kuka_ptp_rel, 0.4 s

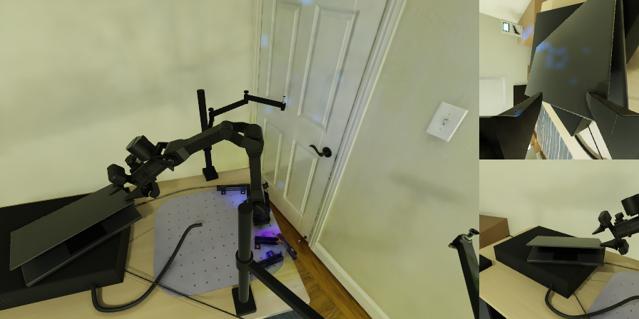R joints -10 95 67 -8 -15 68, 479 -32 190, 82 13 -56, -51 -29 -81, 58. Camera 181 561 771, -13 -77 -63, -99 17 0

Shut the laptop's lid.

PTP_REL {A1 0.00, A2 0.39, A3 -4.80, A4 5.19, A5 -0.32, A6 5.55}
GRIP(46.3)
